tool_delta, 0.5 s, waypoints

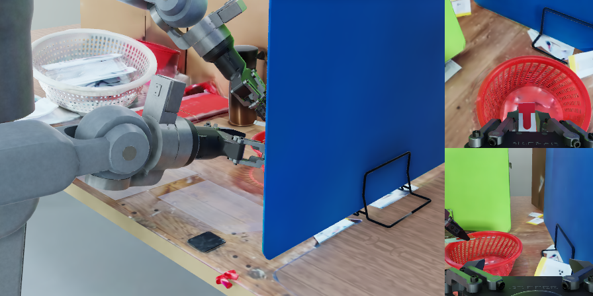R 71 346 869, 73 27 63, 65 1 -76, 103. L 102 379 1063, 61 78 -13, -25 3 -97, 22. Camera 483, 0 38 93, 100 1 0

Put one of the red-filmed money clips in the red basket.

L521507559501496497494
